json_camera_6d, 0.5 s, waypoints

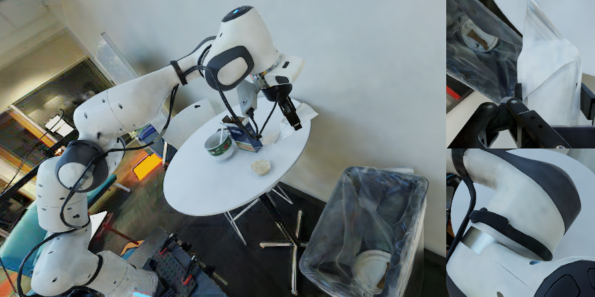R 216 -85 657, 55 59 60, -5 -69 72, 60. Camera 519, -50 -71 -50
{"arm": {"position": [0.216, -0.085, 0.657], "rotation": [-0.837, 0.421, 0.350, -0.048, -0.693, 0.720], "gripper": 0.060}}

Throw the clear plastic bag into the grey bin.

{"arm": {"position": [0.278, -0.064, 0.602], "rotation": [-0.763, 0.559, 0.325, -0.093, -0.592, 0.800], "gripper": 0.021}}
